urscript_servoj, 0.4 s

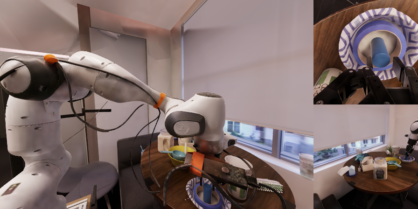R joints -4 2 -21 -118 13 125 -66, 539 -217 73, 17 13 -98, -56 83 1, 37. Camera 216 -455 401, 43 90 -7, 90 -44 -2
servoj([-0.0749, 0.0332, -0.3742, -2.0644, 0.2308, 2.1887, -1.1516])
rq_move(147)

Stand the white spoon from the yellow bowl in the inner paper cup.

servoj([-0.0274, 0.0288, -0.2923, -1.9708, 0.1403, 2.0900, -1.0149])
rq_move(146)
